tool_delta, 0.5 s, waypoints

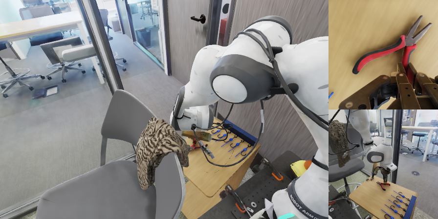R 108 789 573, -4 100 -2, -94 -3 34, 10. Camera 840, -6 67 74, 100 9 0

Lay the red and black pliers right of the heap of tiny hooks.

R499501501500500499490
